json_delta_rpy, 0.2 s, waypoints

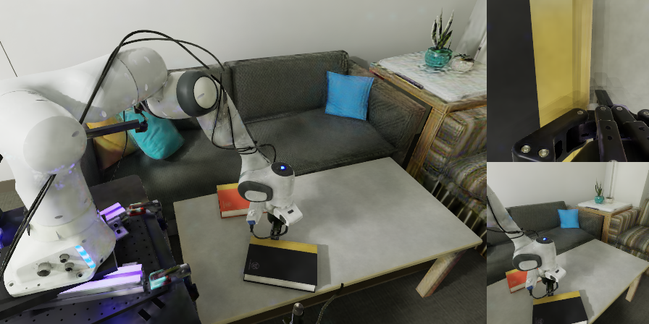R 564 28 25, 0 1 -100, 63 78 0, 0. Camera 124 -558 971, 36 69 -62, 89 -46 0

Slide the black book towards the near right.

{"arm": {"position": {"x": -22.0, "y": -30.7, "z": -0.4}, "rotation": {"roll": -0.4, "pitch": 0.1, "yaw": 0.0}}}
